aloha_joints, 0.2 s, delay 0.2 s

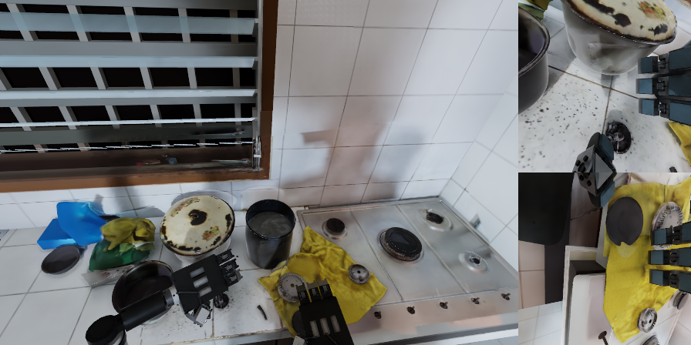R joints 75 -92 -102 -64 31 -47 -52, 335 -150 27, 8 -17 -98, -86 48 -15, 87, tips -112 -51 140, -139 -148 133, -114 -169 136, -89 -188 130. L joints -65 -94 -111 100 -90 -56 -42, 418 138 68, 34 30 -89, 91 -37 22, 67, tips -110 58 136, -127 135 137, -100 152 137, -75 171 129. Torso joints 137. Base. Camera 39 2 823, 79 0 -61, 1 -100 1
[-1.127, -1.647, -1.937, 1.747, -1.574, -0.981, -0.737, 0.59, -0.110, 0.058, 0.136, -0.127, 0.135, 0.137, -0.100, 0.152, 0.137, -0.075, 0.171, 0.129, 1.307, -1.600, -1.788, -1.123, 0.539, -0.812, -0.910, 0.76, -0.112, -0.051, 0.140, -0.139, -0.148, 0.133, -0.114, -0.169, 0.136, -0.089, -0.188, 0.130, 0.137, 0.000, 0.000, 0.000]

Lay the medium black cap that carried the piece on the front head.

[-1.127, -1.647, -1.937, 1.747, -1.574, -0.981, -0.737, 0.58, -0.110, 0.059, 0.136, -0.126, 0.135, 0.137, -0.100, 0.152, 0.137, -0.075, 0.170, 0.129, 1.319, -1.593, -1.788, -1.099, 0.541, -0.820, -0.889, 0.75, -0.111, -0.051, 0.140, -0.139, -0.148, 0.133, -0.114, -0.168, 0.136, -0.089, -0.187, 0.130, 0.137, 0.000, 0.000, 0.000]
